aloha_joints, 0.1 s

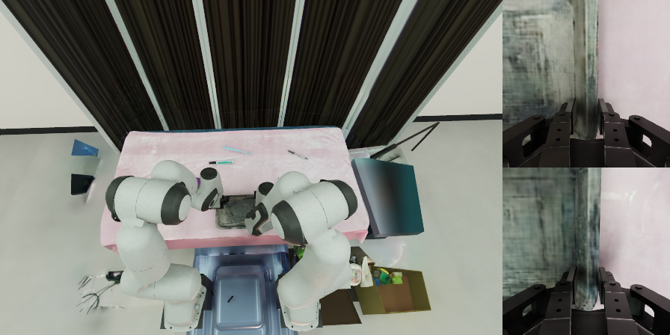R joints 24 9 0 -162 0 171 -24, 330 -108 24, 0 0 -100, 4 -100 0, 21. L joints -5 15 -9 -151 11 166 109, 403 131 23, 0 0 -100, -2 100 0, 22. Camera -106 -43 1213, 53 0 -85, -1 -100 0
[-0.094, 0.268, -0.158, -2.635, 0.190, 2.892, 1.905, 0.26, 0.411, 0.161, -0.001, -2.827, -0.008, 2.982, -0.411, 0.24]

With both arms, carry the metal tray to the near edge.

[-0.097, 0.266, -0.157, -2.637, 0.189, 2.893, 1.905, 0.52, 0.408, 0.160, -0.002, -2.827, -0.007, 2.982, -0.416, 0.52]
